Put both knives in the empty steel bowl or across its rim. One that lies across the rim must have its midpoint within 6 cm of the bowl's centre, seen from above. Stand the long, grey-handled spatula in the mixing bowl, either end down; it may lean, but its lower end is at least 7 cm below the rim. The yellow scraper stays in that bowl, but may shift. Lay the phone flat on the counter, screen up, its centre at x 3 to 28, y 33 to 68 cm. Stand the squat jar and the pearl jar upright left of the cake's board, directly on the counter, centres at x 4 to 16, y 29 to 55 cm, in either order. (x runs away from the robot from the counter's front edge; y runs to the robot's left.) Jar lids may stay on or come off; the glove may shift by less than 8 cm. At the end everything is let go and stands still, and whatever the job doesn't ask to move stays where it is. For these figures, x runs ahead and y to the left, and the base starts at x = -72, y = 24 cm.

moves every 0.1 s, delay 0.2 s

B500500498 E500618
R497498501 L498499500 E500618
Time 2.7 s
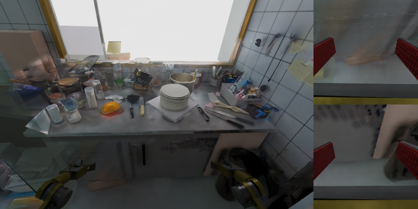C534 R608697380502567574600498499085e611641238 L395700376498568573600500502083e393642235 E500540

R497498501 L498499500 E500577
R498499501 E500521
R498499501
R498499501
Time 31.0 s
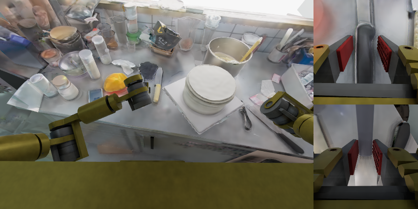C558 R688645314514598484427499432021e625607299 L483663377499584554600500501030e421617296 E500557

L500500500500500500471
L500500500500500500471
R500496500 L500496495497500500490
R500491500 L500492490495500500490
R500487501 L501485481493500500490
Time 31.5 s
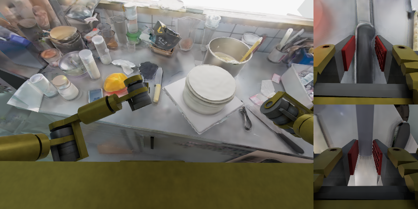C558 R688645313514598484427499431021e626606299 L482663376499585552600501501030e422616296 E500557

R500485501 L501481474491500500490
R501485500 L503482470492500499490
R501485500 L502485468493500499490
R500485501 L502487466493500499490
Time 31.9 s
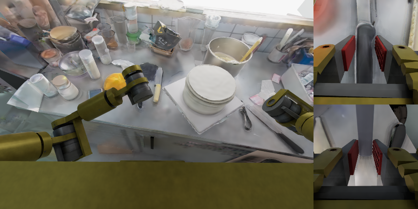C558 R688640313514598484427499431021e627604301 L482657365498591541600501501030e425614297 E500557

R500485501 L502488466494500499490e503497502
R501487500e499488508 L502489466494500500490e502496503
R501488500e498488508 L500489467494501500490
R499493501 L502491475496501499490
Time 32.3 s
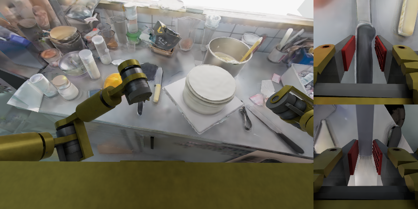C558 R688633313514598483427499432021e628600302 L482653350498595531600501502030e428613296 E500557

R500498501 L502494483497500500490
L501497492e498496504
L501499498e495497505
hold
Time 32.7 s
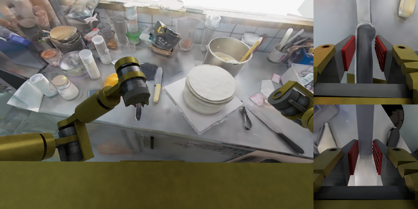C558 R688632313514598484427499432021e628598304 L483650342499596526600500501030e430613296 E500557

hold
hold
R497496503500501501490 L500493500
R494491507501502501490 L501486499501500500490
R487481515504504501490 L502470500502500500490
